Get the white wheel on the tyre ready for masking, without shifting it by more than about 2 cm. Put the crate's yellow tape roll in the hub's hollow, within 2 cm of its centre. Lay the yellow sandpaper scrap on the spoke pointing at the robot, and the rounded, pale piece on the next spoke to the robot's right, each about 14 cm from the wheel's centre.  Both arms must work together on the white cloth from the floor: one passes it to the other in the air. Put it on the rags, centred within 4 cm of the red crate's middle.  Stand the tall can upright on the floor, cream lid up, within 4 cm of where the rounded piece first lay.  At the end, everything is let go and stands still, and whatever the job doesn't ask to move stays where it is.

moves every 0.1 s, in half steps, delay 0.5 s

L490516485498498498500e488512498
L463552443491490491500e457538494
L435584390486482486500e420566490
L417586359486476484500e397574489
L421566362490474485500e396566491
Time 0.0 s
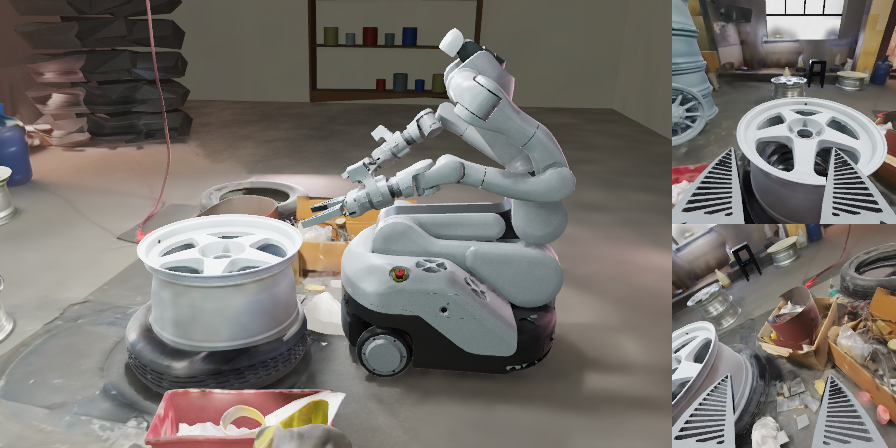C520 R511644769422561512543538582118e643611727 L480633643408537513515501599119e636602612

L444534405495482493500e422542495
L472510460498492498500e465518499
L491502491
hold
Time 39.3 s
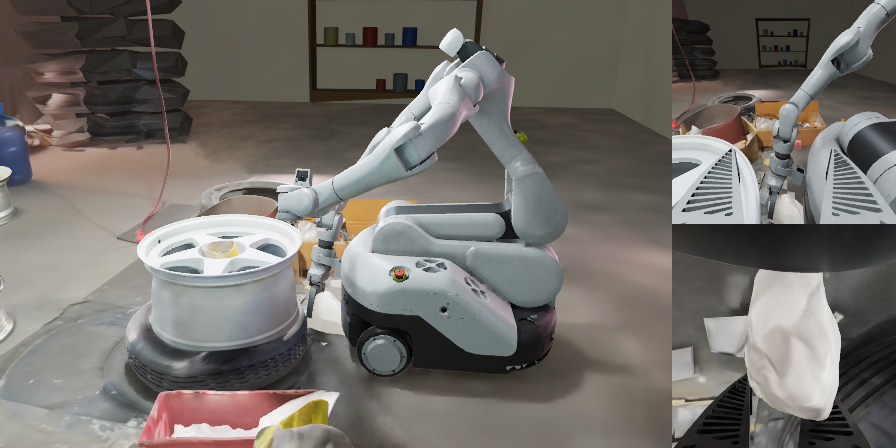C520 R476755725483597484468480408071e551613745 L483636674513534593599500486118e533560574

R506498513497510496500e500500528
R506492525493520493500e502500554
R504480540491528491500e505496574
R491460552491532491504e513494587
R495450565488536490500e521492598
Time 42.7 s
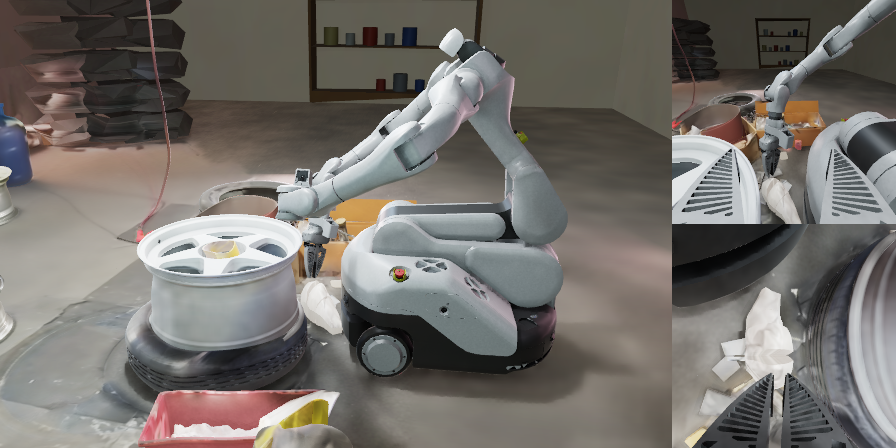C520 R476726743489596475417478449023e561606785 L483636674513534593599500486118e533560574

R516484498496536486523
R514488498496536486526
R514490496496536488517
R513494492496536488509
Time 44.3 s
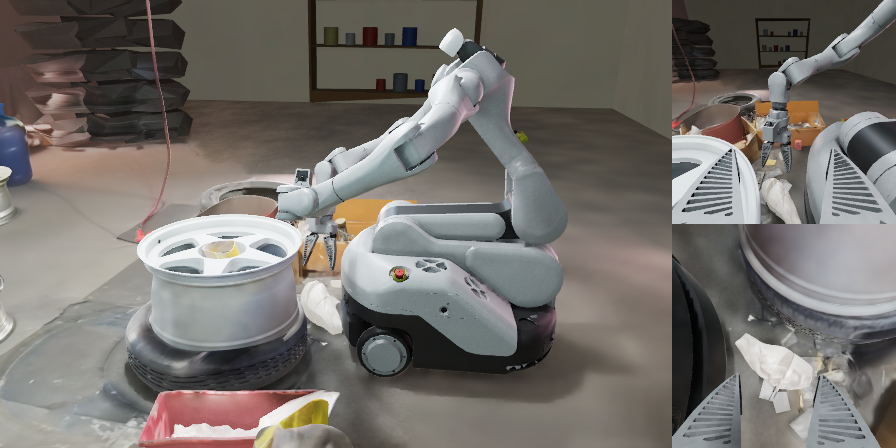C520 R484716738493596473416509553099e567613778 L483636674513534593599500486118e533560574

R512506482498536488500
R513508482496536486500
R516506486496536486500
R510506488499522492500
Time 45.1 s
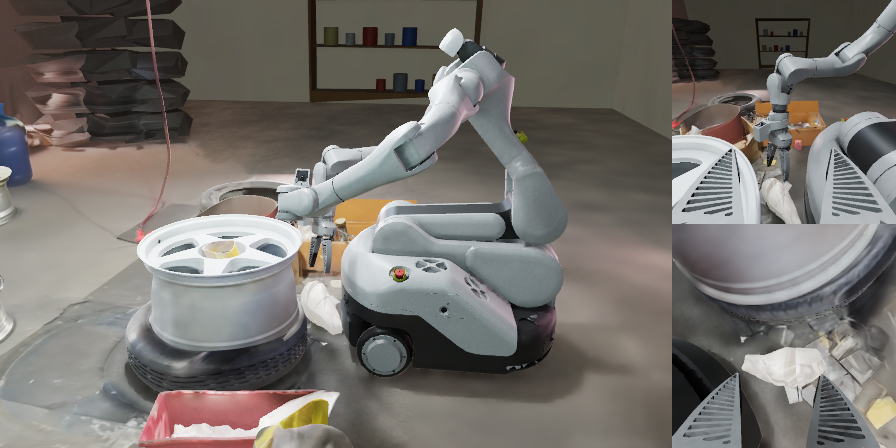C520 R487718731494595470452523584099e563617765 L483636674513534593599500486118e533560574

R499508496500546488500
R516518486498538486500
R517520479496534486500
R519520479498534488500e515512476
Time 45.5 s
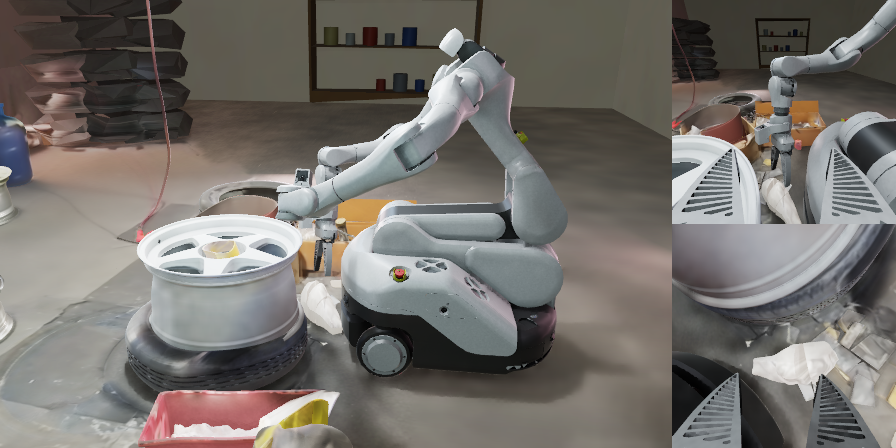C520 R488718730495596472470526592099e560615767 L483636674513534593599500486118e533560574

R517520477498536488500e520512487
R510520497501540490500
R507518493499540490500
R512518484498536488500
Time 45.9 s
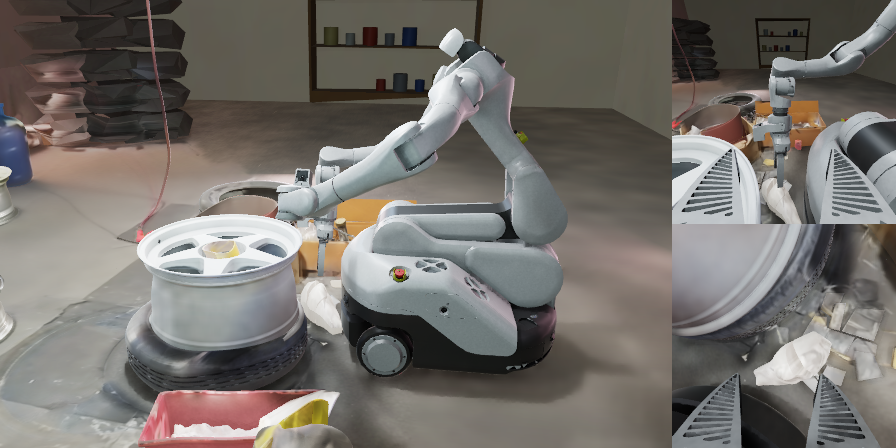C520 R486718730493596473502527596099e560617760 L483636674513534593599500486118e533560574

R508514487499522492500e512504514
R498512514503522495500
R498508502501526494500
R494508515503526495500
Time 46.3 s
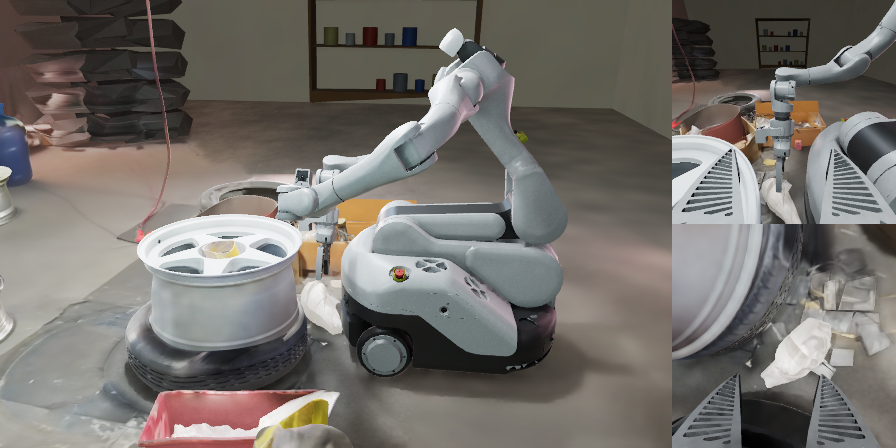C520 R488721727493596473529527592099e563619757 L483636674513534593599500486118e533560574

R487506520504524497500
R495506507501522496500
R499506504501520496500e498490529
R495504507501518496500
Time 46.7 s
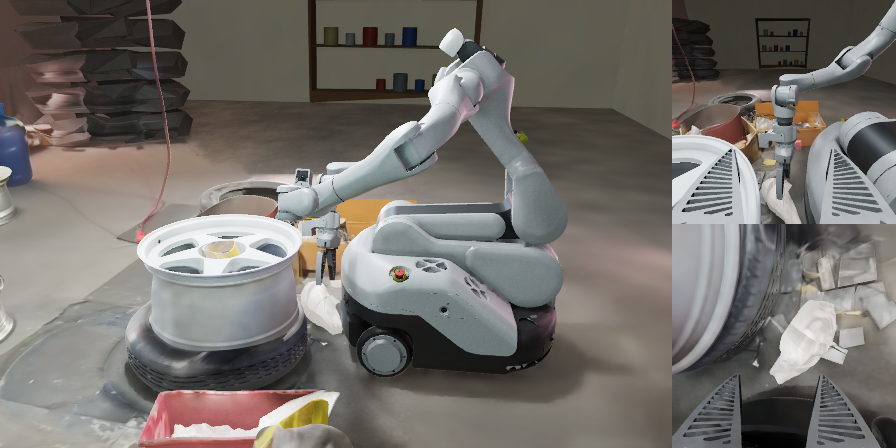C520 R490724721495596472548527584099e566619762 L483636674513534593599500486118e533560574

R491502507502516498500
R496504501501516496500
R500506500501516496500e498494516
R494504503502518498500
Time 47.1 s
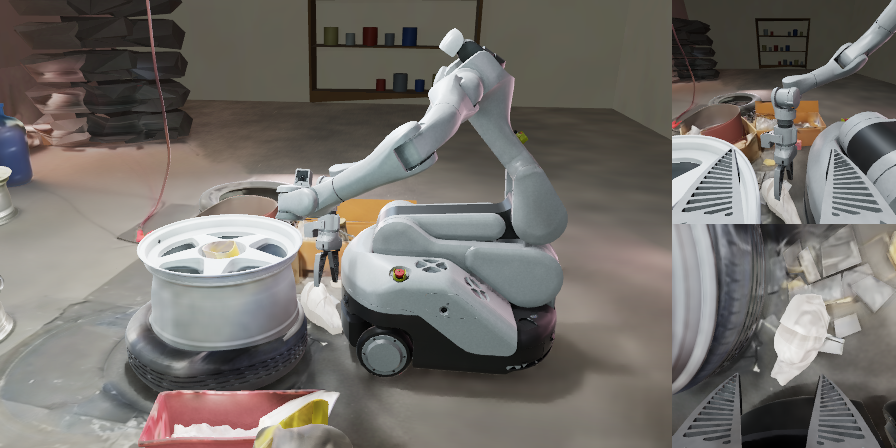C520 R491725721495596473559525577099e567618767 L483636674513534593599500486118e533560574

R494502503502516498500
R502504498499514496500
R504506499499514496500
R502506500501516496500e494492515
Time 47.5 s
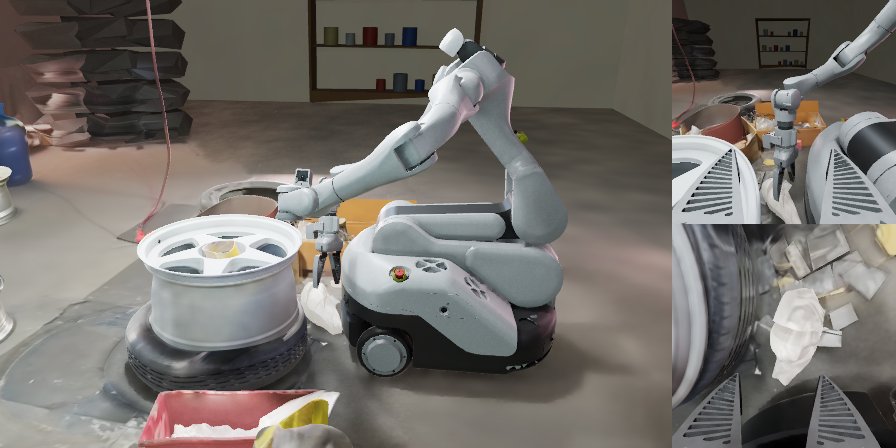C520 R490726721495596474568523570099e567618769 L483636674513534593599500486118e533560574

R506510497501516494500e494490517
R489500506502516498500
R491500505502510500500
hold
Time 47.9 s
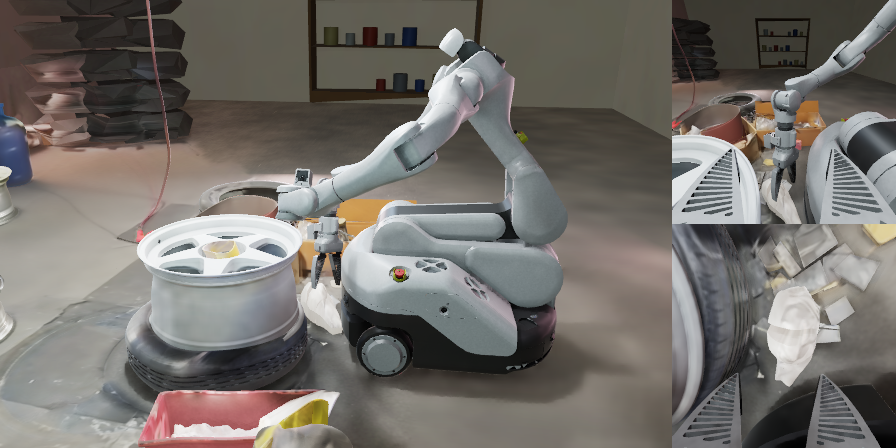C520 R489726721493596474576522562099e567617770 L483636674513534593599500486118e533560574

Re499496508
Re499496508
R497498505
hold
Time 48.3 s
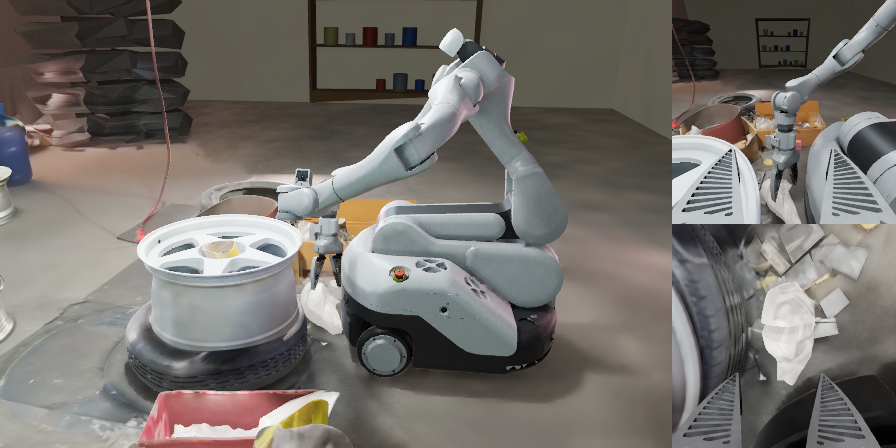C520 R489728720494597475581519555099e567616772 L483636674513534593599500486118e533560574

hold
hold
hold
hold
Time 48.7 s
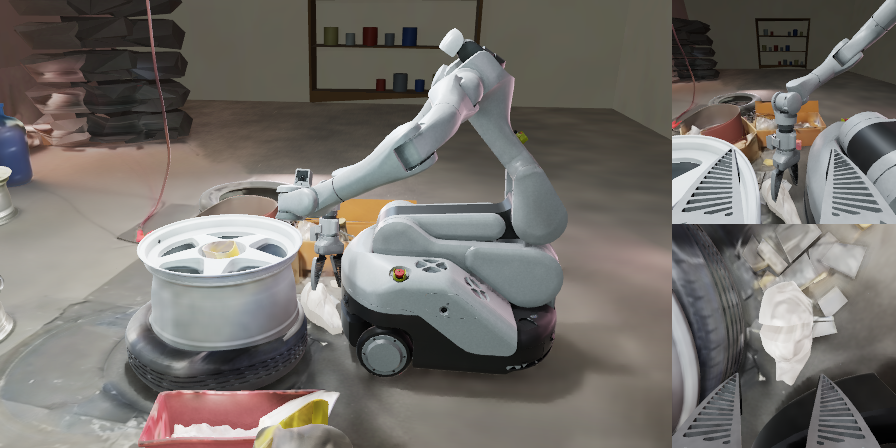C520 R490728720494597475582519554099e567616772 L483636674513534593599500486118e533560574

hold
hold
R500512498
R500524498500502500500
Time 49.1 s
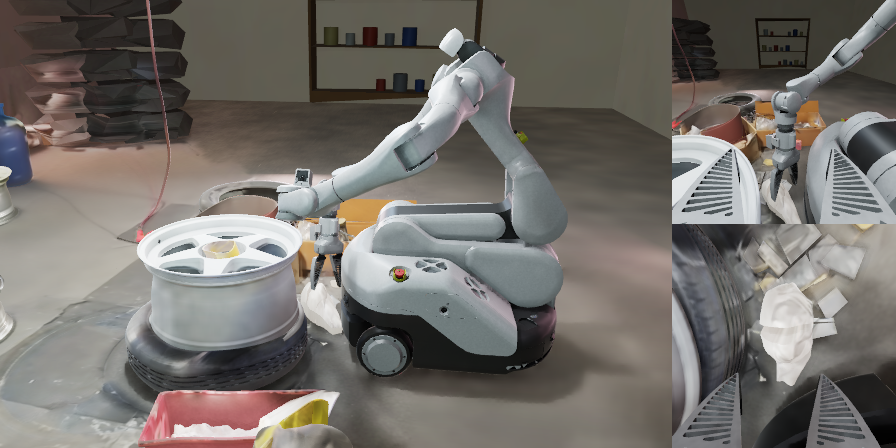C520 R490728720494597475582519554099e567616772 L483636674513534593599500486118e533560574

R502530500502504500500
R502530500e486494500
R504532499502504500500e482492501
R487524510502506500500
R491520507
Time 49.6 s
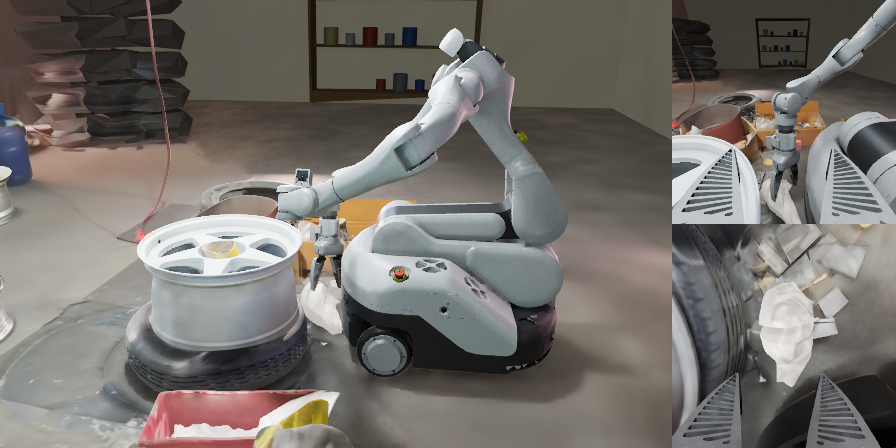C520 R489730720494597475583519553099e566616772 L483636674513534593599500486118e533560574

R500522498500502500500
R503526495
R506530497502502500500e488498488
R506532497e486498486
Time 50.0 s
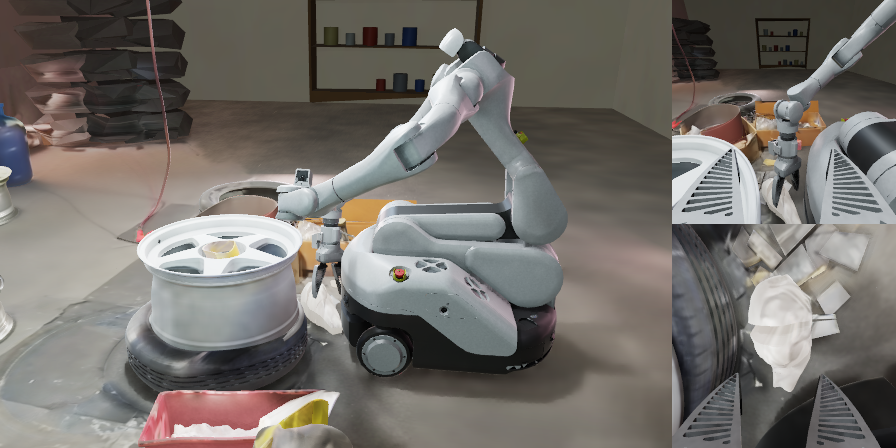C520 R490737720493597477584518551099e564616770 L483636674513534593599500486118e533560574

R490526501502504500500
R496524499
R503526493500502500500
R503528493
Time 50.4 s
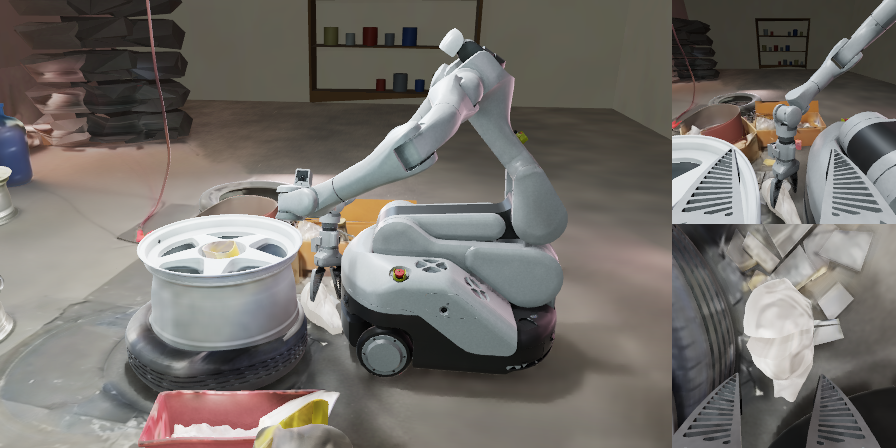C520 R491742719494597477585518550099e563616768 L483636674513534593599500486118e533560574

R507530495502502498500
R507528495
R503526493
R503528493
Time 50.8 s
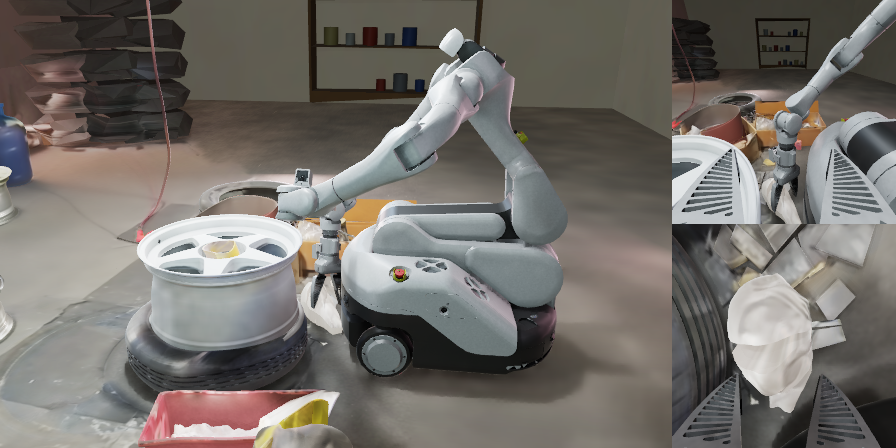C520 R489747720492597478586518548099e561616763 L483636674513534593599500486118e533560574

R503526493
R503512493500498500492
R501502494500498500492
R502500498500498500484
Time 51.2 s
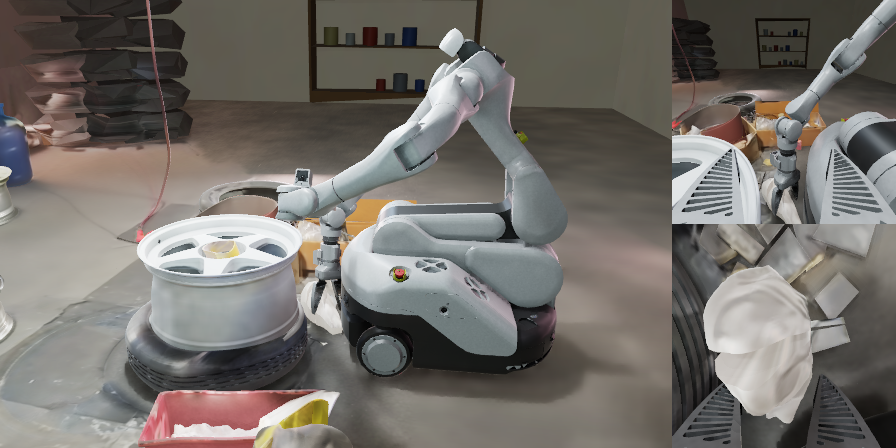C520 R490753720493597479587516546099e559617757 L483636674513534593599500486118e533560574

R502502502500498500484
R502502502500498500484
R502500502500498500484
R502500498500500500484
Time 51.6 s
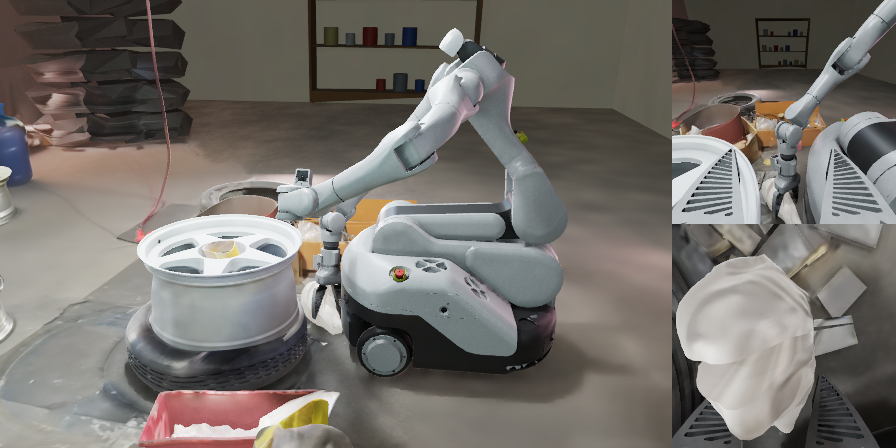C520 R490756719493597479587517546091e557617752 L483636674513534593599500486118e533560574

R502500500500500500484
R502500500500500500492
R502502500500500500492
R497456508500500500492
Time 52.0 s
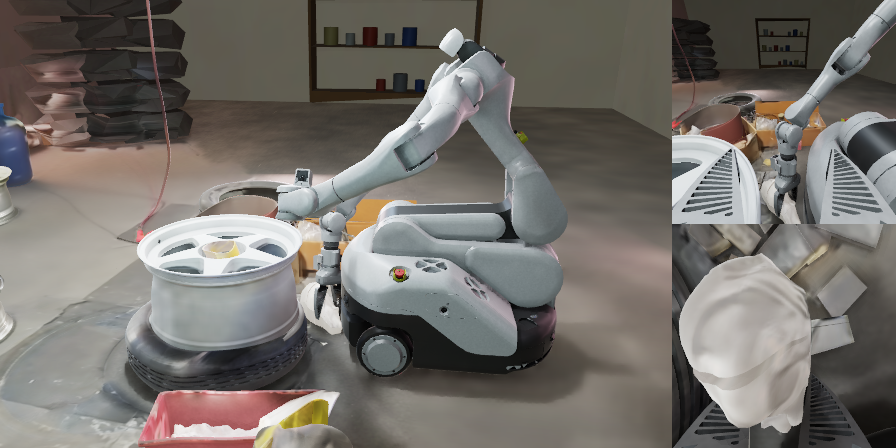C520 R490756719493597479587517547070e557617752 L483636674513534593599500486118e533560574

R494412517
R495430523500502500484e522490592
R501476520502502500484e508492541
R501496508502502500484
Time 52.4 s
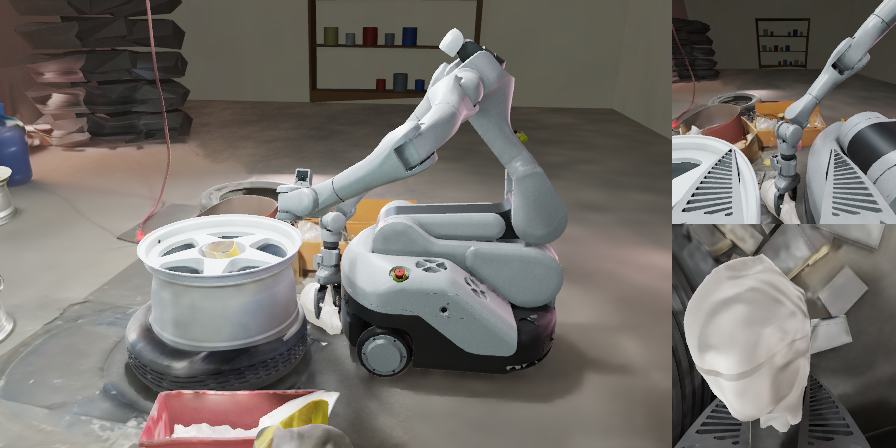C520 R490756719493597479587517547070e558617755 L483636674513534593599500486118e533560574

R498496502500502500484
R500498502500500500484
R502500500500500500484
R502500500500500498484
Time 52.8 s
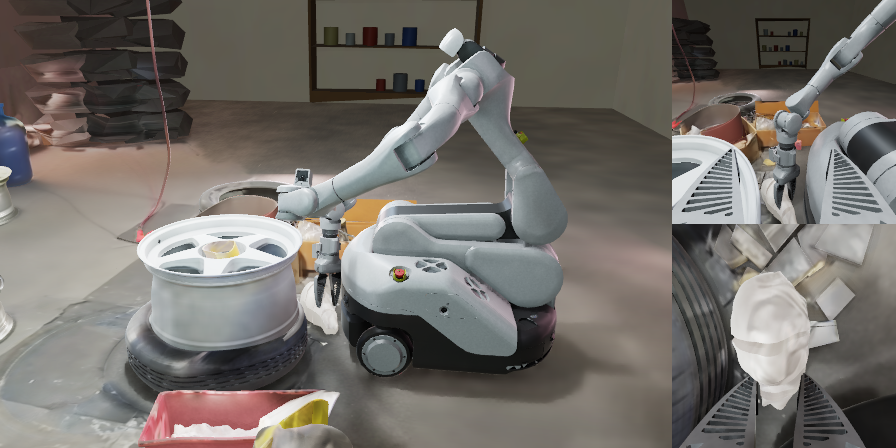C520 R490745721493597479586517548043e561616766 L483636674513534593599500486118e533560574

R500500500500500498487
R500498498500500500491
R502498498498500500494
hold
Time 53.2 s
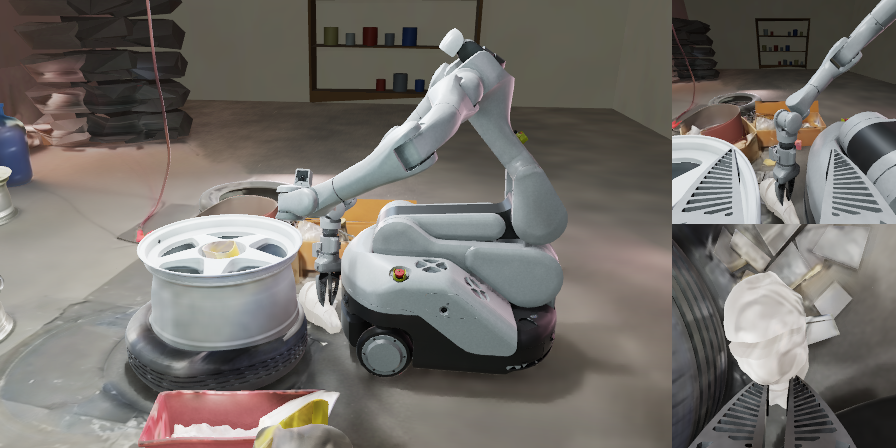C520 R489745721493598479587517547016e561616766 L483636674513534593599500486118e533560574

hold
hold
hold
hold
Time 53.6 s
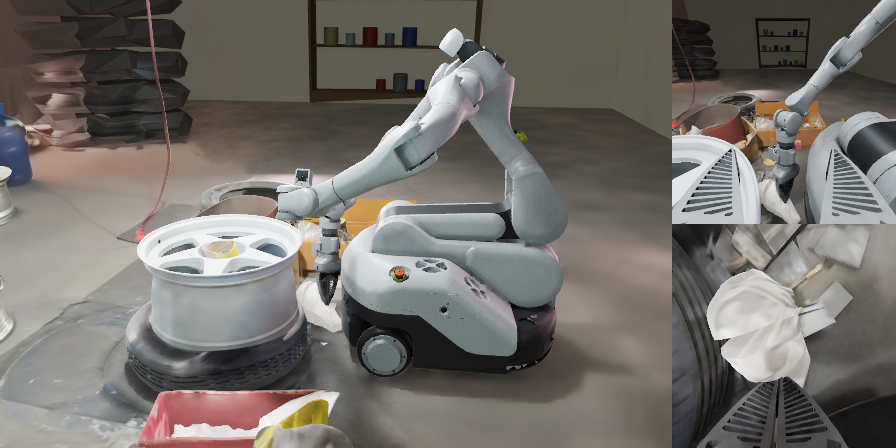C520 R489744721493597479587517547000e561615766 L483636674513534593599500486118e533560574

hold
hold
hold
hold
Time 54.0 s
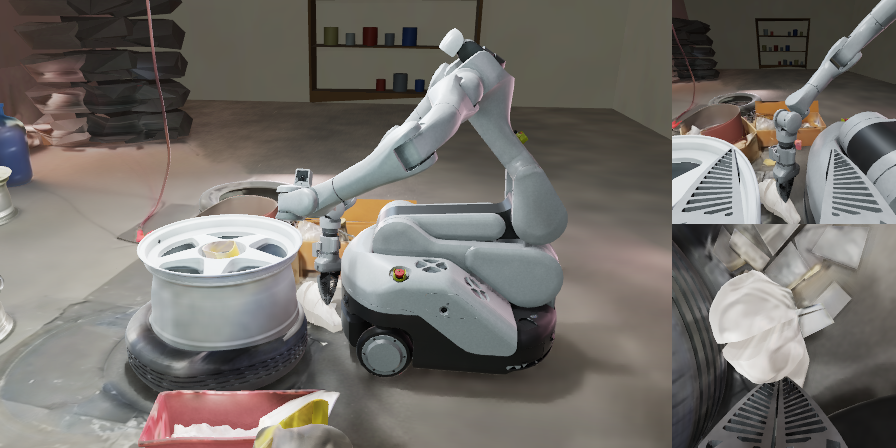C520 R489745721493597479587517547000e561615767 L483636674513534593599500486118e533560574

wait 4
R500500500500500500540
R500500500500500500540
R500500500500500500540
R500500500500500500540
R500500500500500500540
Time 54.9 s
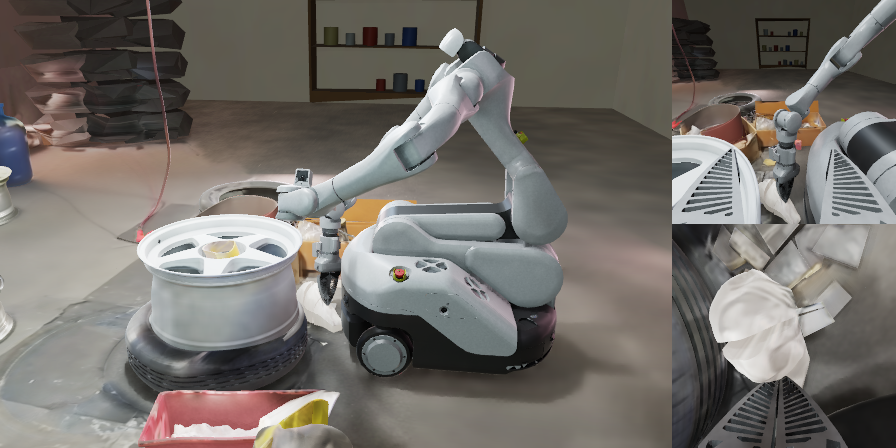C520 R489745721493597478587517547000e561615767 L483636674513534593599500486118e533560574

R500500500500500500532
R500500500500500500517
R500500500500500500507
hold
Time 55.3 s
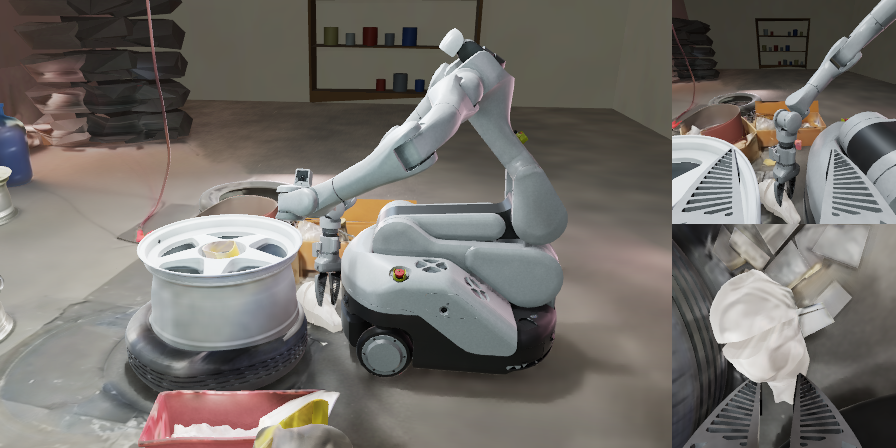C520 R489745721493597478587517547060e561615767 L483636674513534593599500486118e533560574

hold
hold
R496512503507494503500
R495524505513490504500
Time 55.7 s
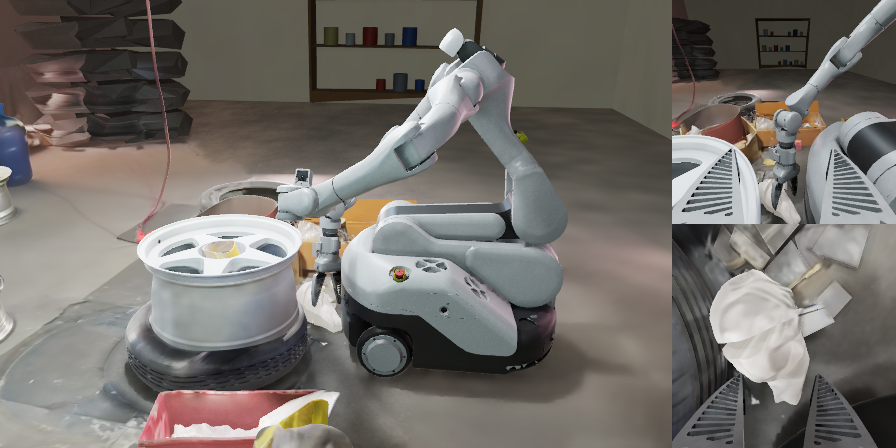C520 R489745721493597478587517547091e561616767 L483636674513534593599500486118e533560574

R492528503515486504500
R486526504515486506500
R489524506513484506500
R493524507513482506500
R493524509515480504500
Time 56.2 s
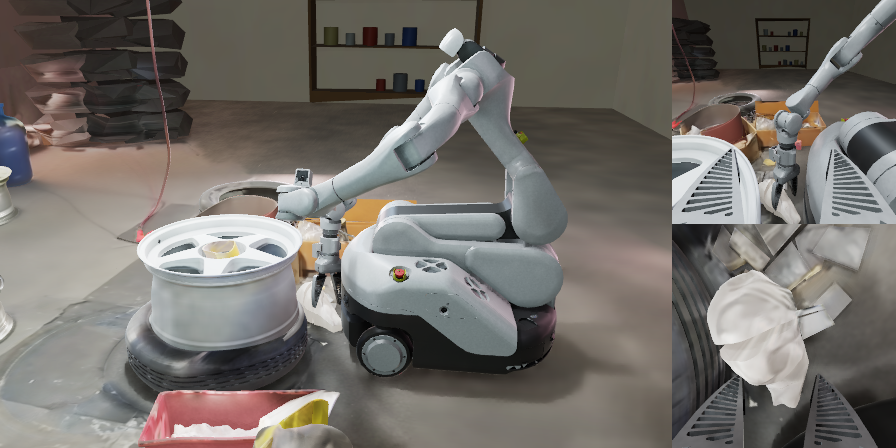C520 R490747722493598482585516551091e560616764 L483636674513534593599500486118e533560574

R494514503510486503500
R497506505508482501500
R502508516508476501500
R503508518508476501500
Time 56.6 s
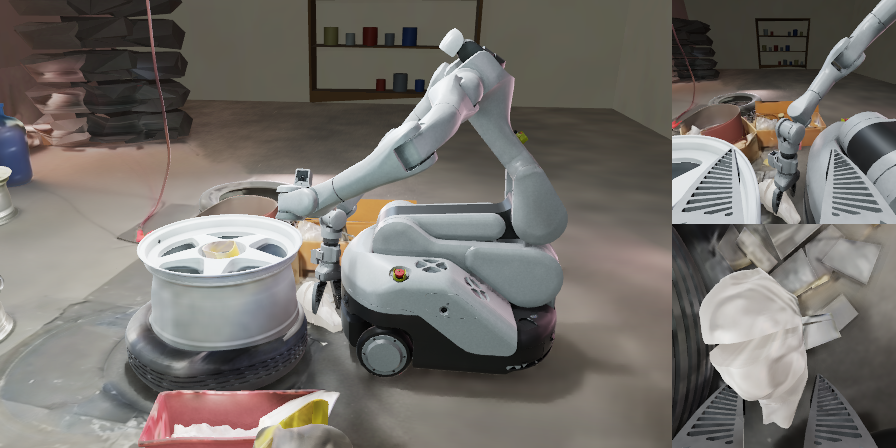C520 R489754724491599491578513561091e558616758 L483636674513534593599500486118e533560574

R500504514506486499500
R500502514504486499500
R502502516506482499500
R505502518506482499500
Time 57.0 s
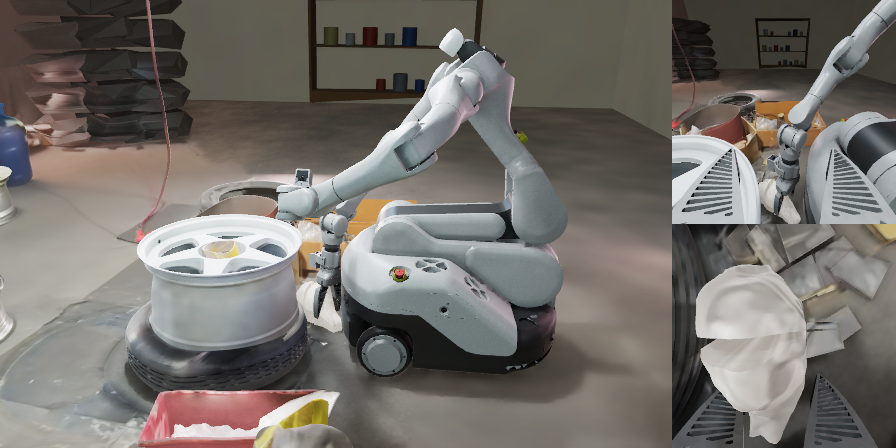C520 R490757725491600496570509571091e557616753 L483636674513534593599500486118e533560574

R502500516504484499500
R500500512504488499500
R498500514504488501500
R498500512504486501500
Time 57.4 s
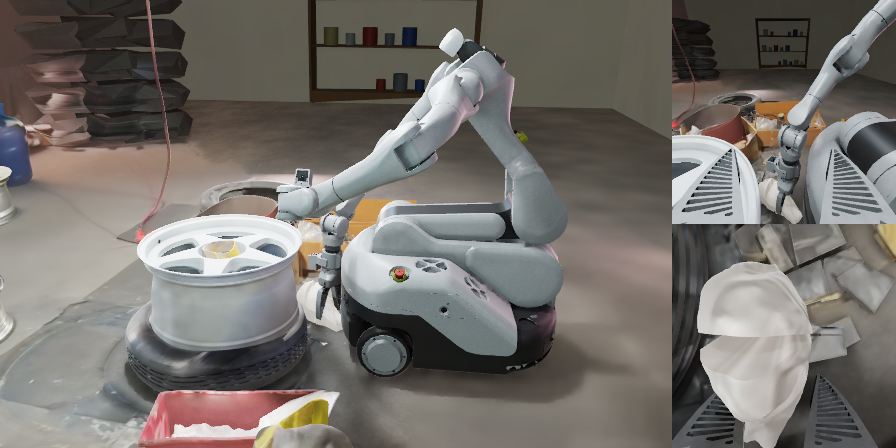C520 R492758728492600498561506579091e556616752 L483636674513534593599500486118e533560574

R500500514504488499500
R498500514504488499500
R496500513504488501500
R497500510504490501500
